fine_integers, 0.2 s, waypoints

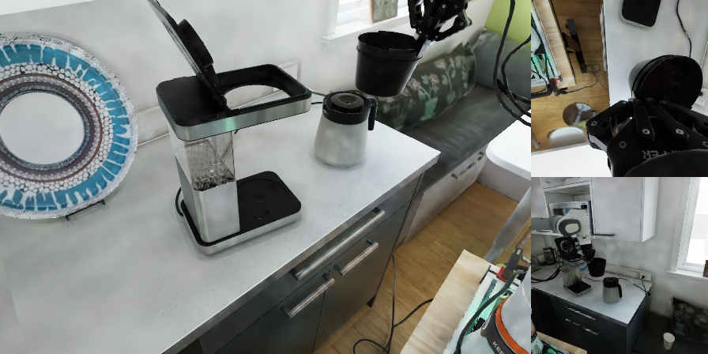R 392 -218 566, 20 2 -98, 97 -13 19, 4. Camera 127 490 810, 54 -54 -64, -71 -70 0
39164,-21822,56618,22666,19929,2497,419

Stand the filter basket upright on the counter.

38280,-24785,53569,23026,18943,2141,15
